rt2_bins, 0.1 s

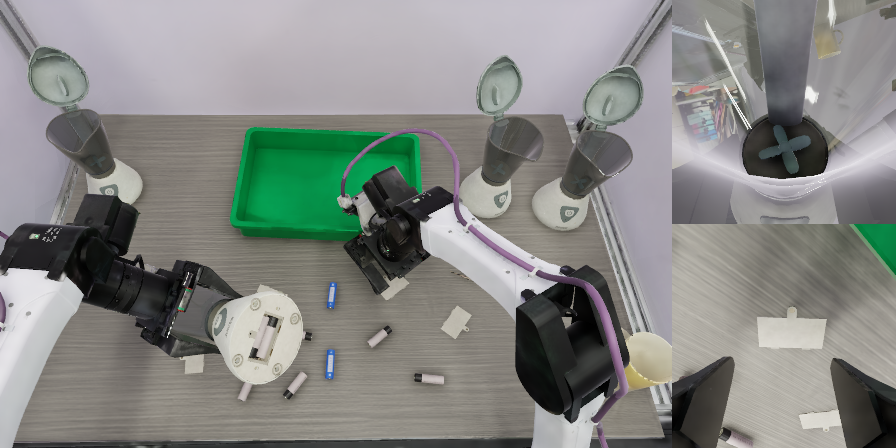R 353 -101 53, 19 17 -97, 62 -78 -2, 72. L 201 142 244, -4 -72 -69, 90 -32 28, 61. Camera -3 7 850, 50 -1 -86, -1 -100 1

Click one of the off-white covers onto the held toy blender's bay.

0 128 128 128 128 128 128 45 128 128 128 128 128 128 196
